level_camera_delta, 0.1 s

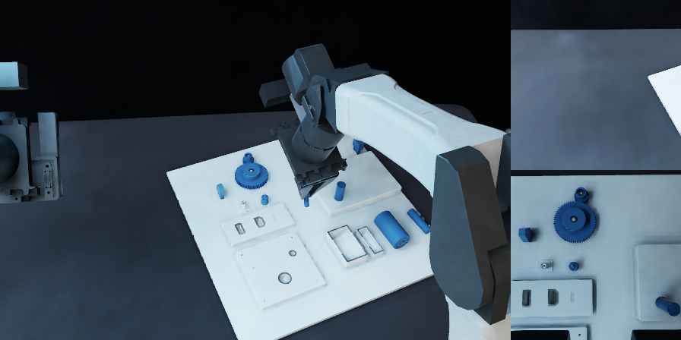R 85 602 531, -16 91 39, 92 -1 39, 9. L -285 489 431, -5 69 72, 100 0 7, 74. Camera 709, 1 72 69, 100 -1 0

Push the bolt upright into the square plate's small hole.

R485495463496493498491 L500500500500500500500
